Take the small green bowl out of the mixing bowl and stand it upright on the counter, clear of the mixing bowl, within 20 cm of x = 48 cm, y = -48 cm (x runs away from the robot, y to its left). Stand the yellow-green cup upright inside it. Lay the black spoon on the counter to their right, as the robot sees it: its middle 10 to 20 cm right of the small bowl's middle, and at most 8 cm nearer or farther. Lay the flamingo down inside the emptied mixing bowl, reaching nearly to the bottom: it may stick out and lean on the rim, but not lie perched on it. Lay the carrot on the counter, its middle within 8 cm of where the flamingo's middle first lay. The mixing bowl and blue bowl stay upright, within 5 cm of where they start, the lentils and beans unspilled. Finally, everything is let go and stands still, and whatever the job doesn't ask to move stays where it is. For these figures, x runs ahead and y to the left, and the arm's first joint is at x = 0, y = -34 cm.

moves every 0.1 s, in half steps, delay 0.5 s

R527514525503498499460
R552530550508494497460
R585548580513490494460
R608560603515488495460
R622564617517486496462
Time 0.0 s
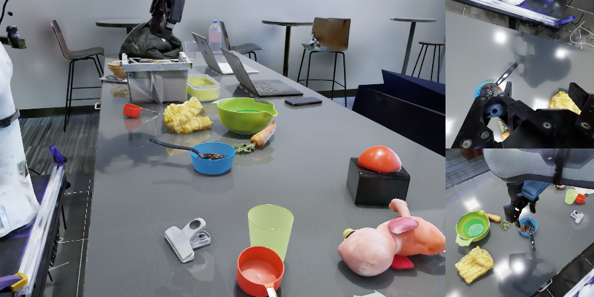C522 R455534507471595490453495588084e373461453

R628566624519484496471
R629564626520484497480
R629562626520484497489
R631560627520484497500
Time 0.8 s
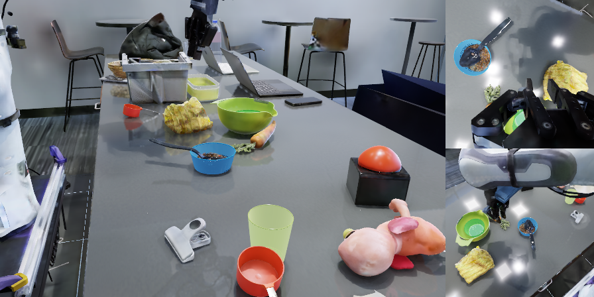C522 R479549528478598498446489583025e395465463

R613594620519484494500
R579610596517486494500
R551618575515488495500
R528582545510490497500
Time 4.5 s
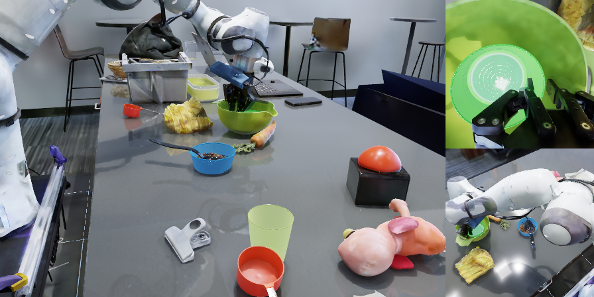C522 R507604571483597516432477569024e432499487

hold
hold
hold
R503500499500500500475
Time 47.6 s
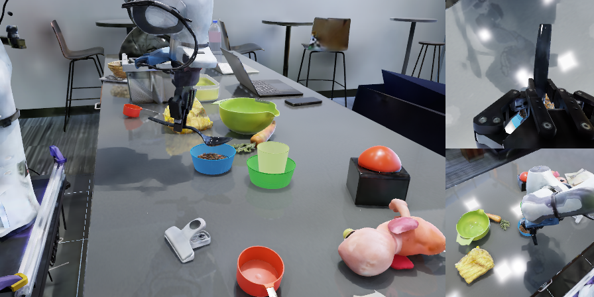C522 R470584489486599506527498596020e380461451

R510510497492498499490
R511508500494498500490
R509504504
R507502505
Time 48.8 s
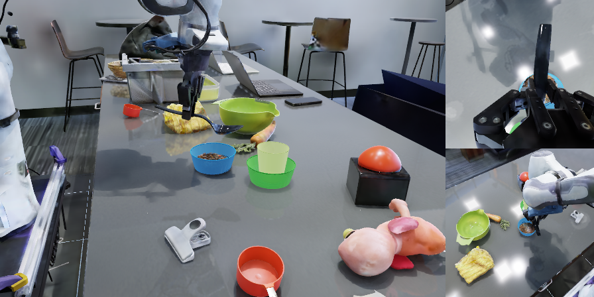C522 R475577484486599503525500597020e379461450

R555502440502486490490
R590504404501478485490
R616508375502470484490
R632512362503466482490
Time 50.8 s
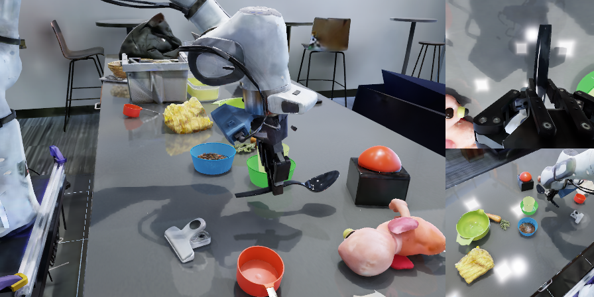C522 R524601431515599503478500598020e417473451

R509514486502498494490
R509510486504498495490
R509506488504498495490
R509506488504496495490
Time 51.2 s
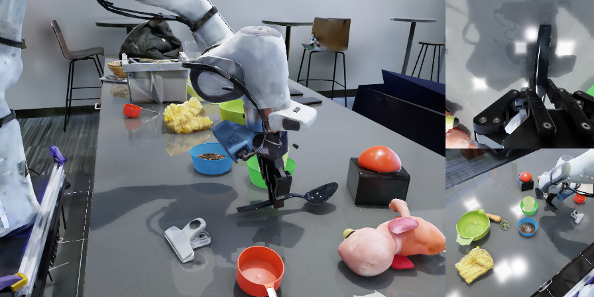C522 R525607432515599503476501597020e422476451

R509506488502496494490
R506506490
R505506493
R503504499
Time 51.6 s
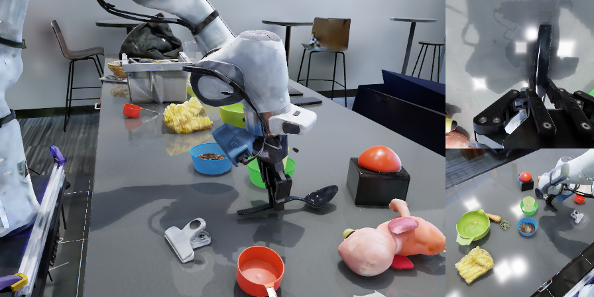C522 R525609431515599503476501597020e423477451

hold
hold
hold
hold
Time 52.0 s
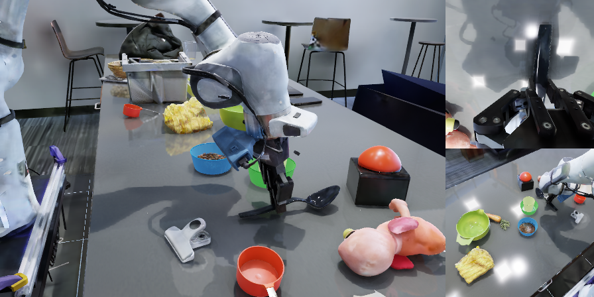C522 R526609430517598504476500597020e423477450

hold
hold
R498498499500502500524
R498498499500502500524
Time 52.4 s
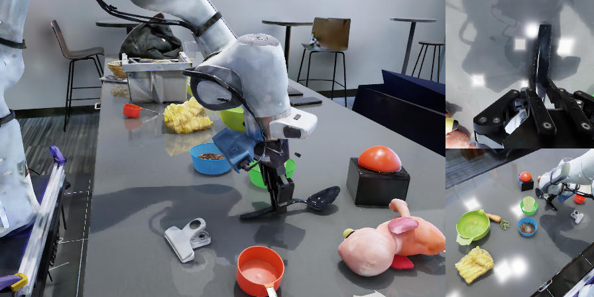C522 R527610430518598504475500597020e424478450

R498498499500500500524
R498498499499500502517
R498498499499500502508
hold
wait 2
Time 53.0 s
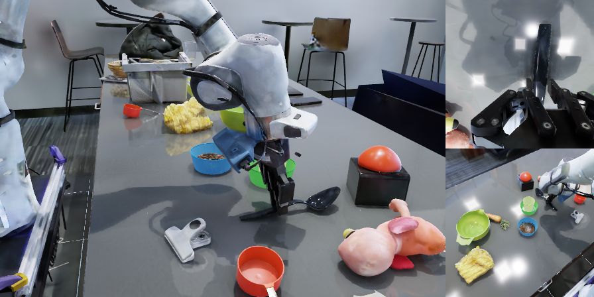C522 R527610430518598504475500597032e424478450

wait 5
R493462497497498501539
R488424493495496502539
R498378476490494505536
R510344463487492506528
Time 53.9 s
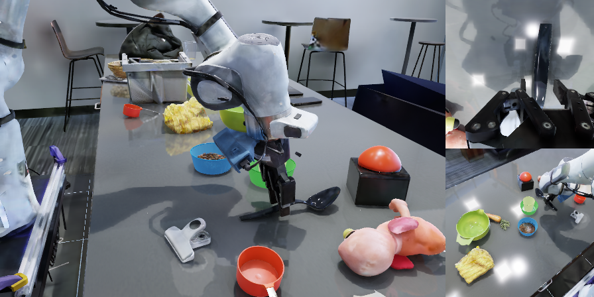C522 R527610430518598504475500597045e423478450

R542350439485490505519
R571370420483490504511
R604416403481490506500
R627456392480488507500
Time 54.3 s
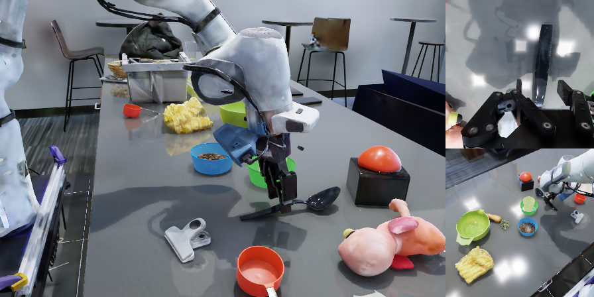C522 R527605429516599503472502596060e422476450

R647496385479484509500
R659522381479482509500
R651550391479482509500
R640566403482482508500
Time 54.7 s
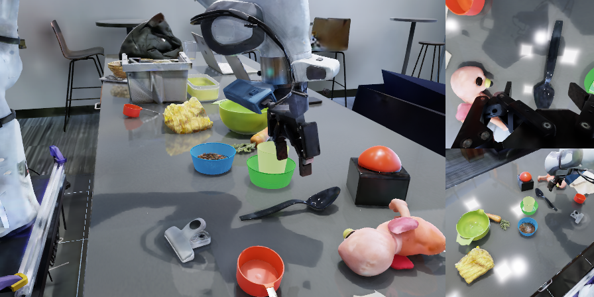C522 R532582420514599496468508594084e417473449

R601558436487486506500
R569542464492490503500
R542522486497492501500
R527506495500492500500
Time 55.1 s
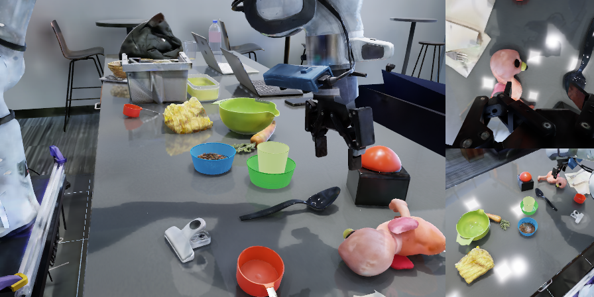C522 R548575404511599487463516591084e429483447

R518500498502494501500
R512504496502494501500
R510508497
R507512498
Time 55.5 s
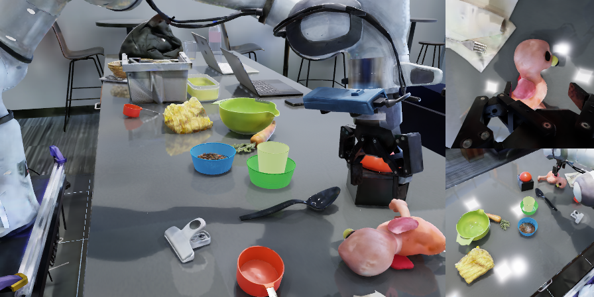C522 R561583394509598480459521589084e442498443

R504510501
R501506503
hold
R499498502
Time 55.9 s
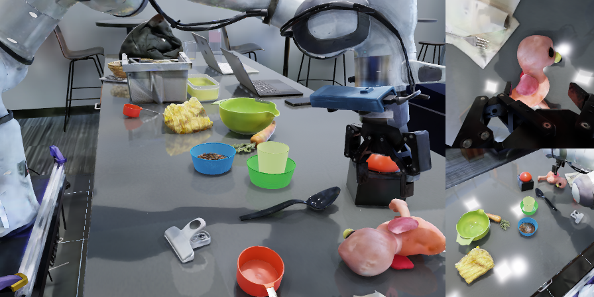C522 R563582394509598481457521588084e443500442

hold
hold
hold
hold
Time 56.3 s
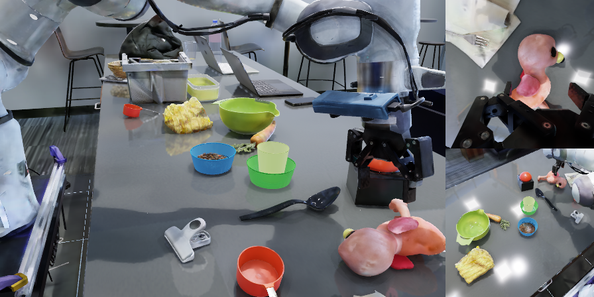C522 R563584394509598481456521587084e444502441

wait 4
R505530498
R513562494
R517586489
R523600485
R525592486
R525576486
R525554490500500494500
R524540492500502494500
R523530496502502494500
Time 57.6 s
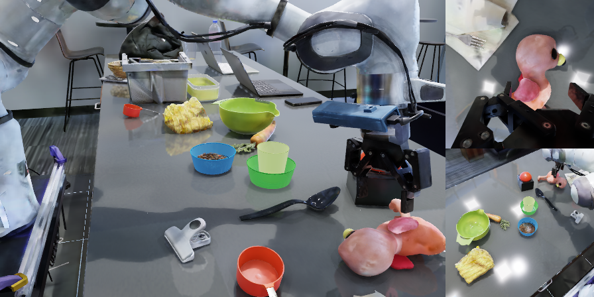C522 R563590393507598481455520587084e446504441

R523526496502502494500
R522518498502502494500
R520514499502502494500
R519510501502502494500
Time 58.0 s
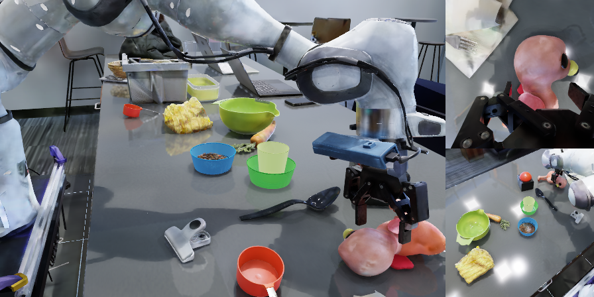C522 R564602391507598480455521587084e448510440

R519508501502502494500
R518508503502502494500
R518508503502502494500
R515510501502502494500
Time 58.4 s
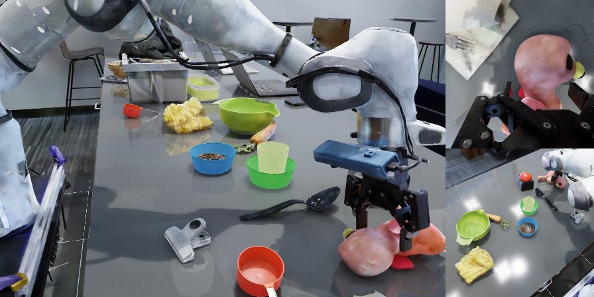C522 R564604390507598480455521587084e449512439

R510508502
R506504502
R503500503
R501498503
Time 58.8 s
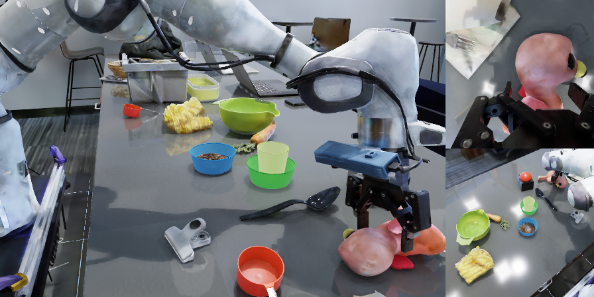C522 R565604390507598480455521587084e449512439

hold
hold
hold
hold
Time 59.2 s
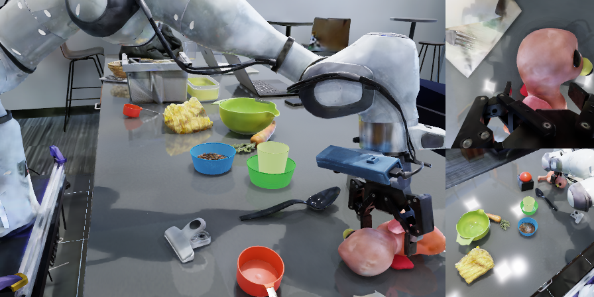C522 R567606390509598481456521587084e450513439

R497498501500500500460
R497498501500500500460
R497498501500500500460
R497498501500500500460
R497498501500500500460
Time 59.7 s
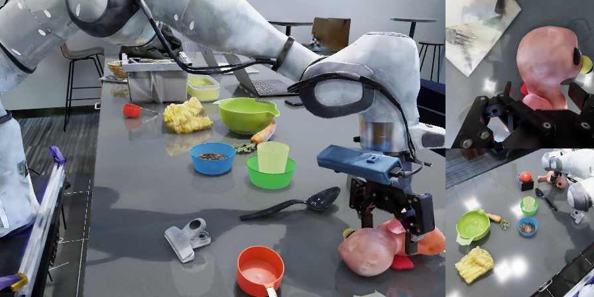C522 R567605391510598481456521587084e450514439

R497500501499500502460
R496502500501498503460
R496502500499498502460
R496502500499498502460
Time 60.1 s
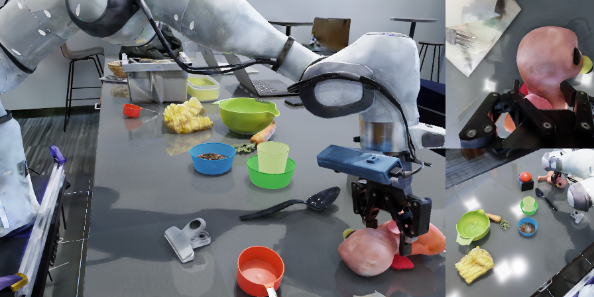C522 R567605390510598481456521587058e450513439

R496502500
R496502500
R496502500
R496502500
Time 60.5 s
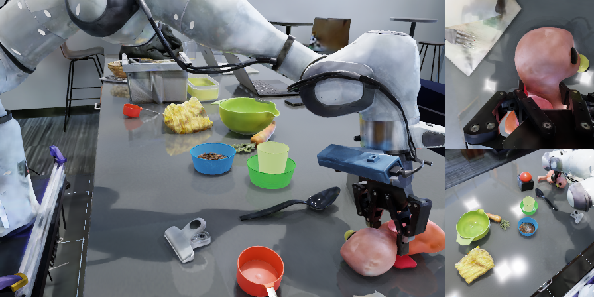C522 R567605391510598481457521588049e450513439

R496502500
R496500500
R496482500
R496464500
R495430502
R494398504
R492368516
R489352528
R484364541
R480382548
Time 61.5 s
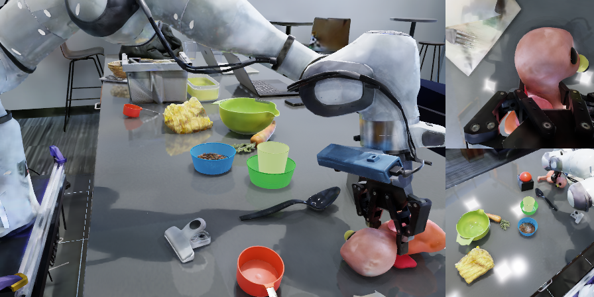C522 R567604391510598481456521588048e449513439

R481426533
R482460514497506503490
R484484498497508503490
R485494488497508501490
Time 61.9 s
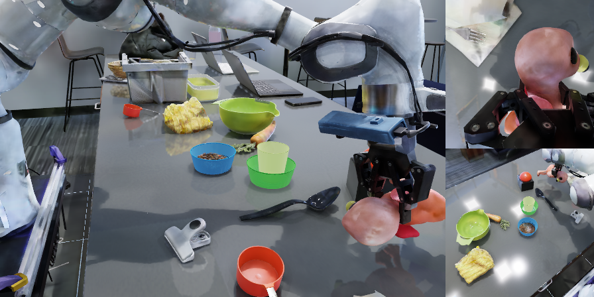C522 R567589394510598483456520587048e447506440

R490492488496508500490
R494488489496508499490
R497486492496506499490
R497486497
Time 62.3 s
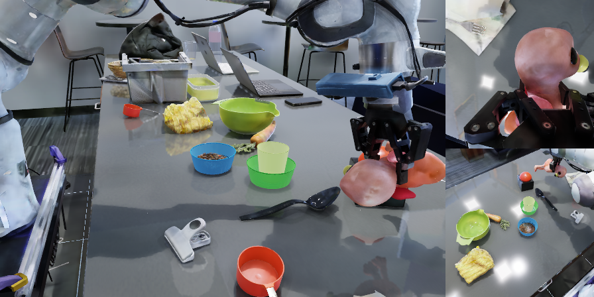C522 R566578401510598483453519586048e444500442

R497492501
R499496504
hold
hold
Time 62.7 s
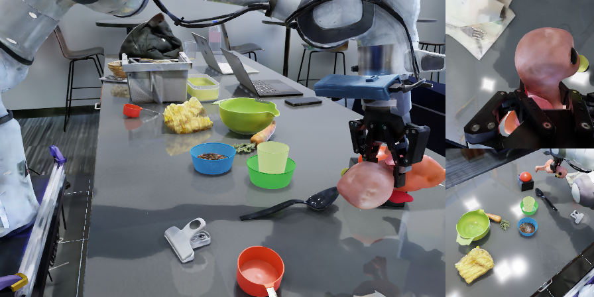C522 R565578399509598482455520587048e444500442

hold
hold
hold
hold
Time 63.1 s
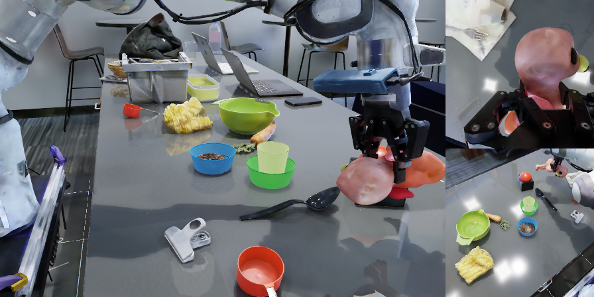C522 R564576399509598481456521588048e443499443

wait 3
R492490533504496500490
R482480570508492497490
R468466618512486496490
R453456656517482494490
R442454675521482495490
R432456679524482494490
R428470678524482494490
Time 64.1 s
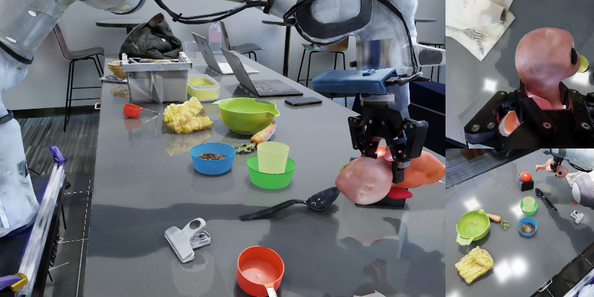C522 R564576400509598481456521587047e442498444

R429482676524484492490
R429492676524484492490
R431498675526484493490
R434500674526486493490
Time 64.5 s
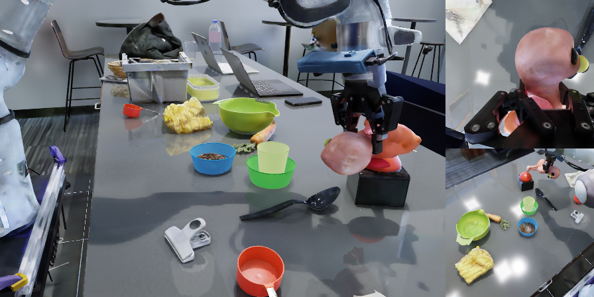C522 R560571421512599488449517585047e435489449

R434498672526486493490
R438496669524486494490
R440494670524486494490
R442494668524486492490
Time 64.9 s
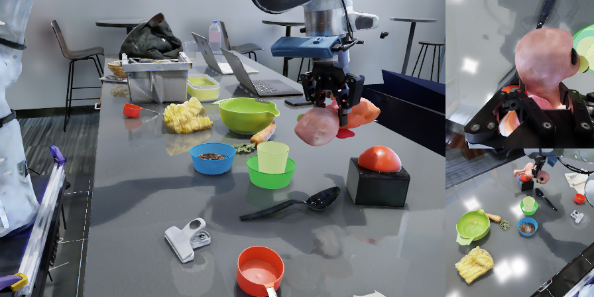C522 R552567448515599498441511580047e425479454

R444494669524486492490
R445494665524486494490
R447492666524486494490
R450492665524486494490
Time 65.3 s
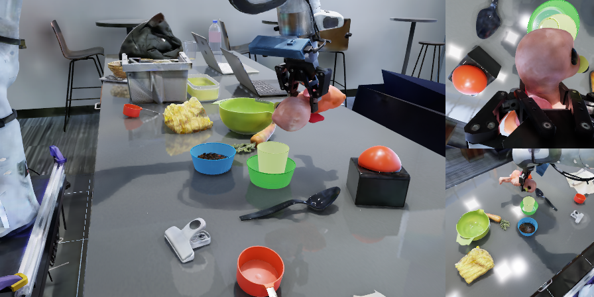C522 R543568474517598510434504575047e417473457

R452490666524486492490
R452492664524486494490
R454494665524484494490
R456508661524484494490
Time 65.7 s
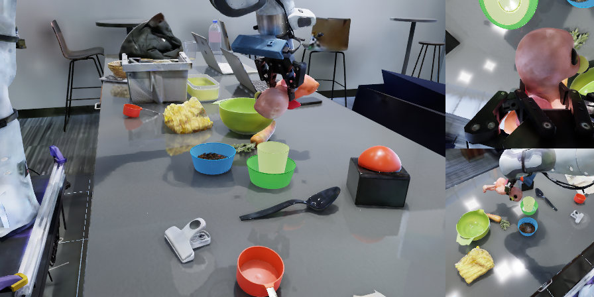C522 R534568501518596521427499569047e412471461

R460522660524484492490
R471560643522484493490
R480590625522484493490
R496606584519486494490
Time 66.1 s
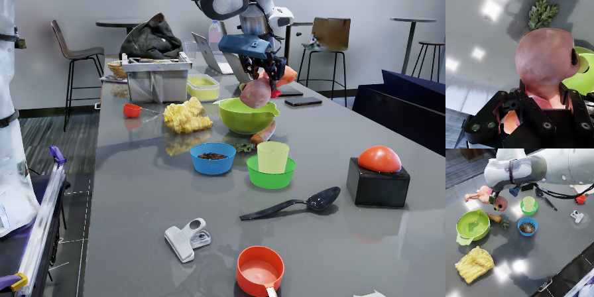C522 R525568530518593533421494561047e409471465

R508610552517488496490
R519592524512492496490
R524574509510494495490
R524552505510496497490
